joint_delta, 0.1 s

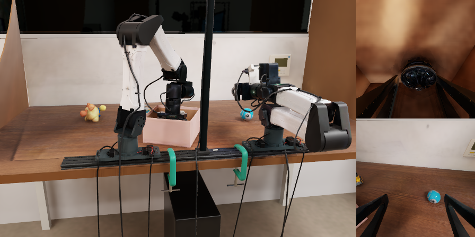R joints 5 1 4 -12 -2 -3, 234 -222 174, 98 11 -16, 12 -99 4, 93. L joints -45 96 50 -53 3 -20, 147 88 25, -17 8 -98, -40 -92 -1, 62. Camera -875 224 422, 94 -15 -30, -16 -99 0

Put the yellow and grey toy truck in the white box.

L500497501497501501501
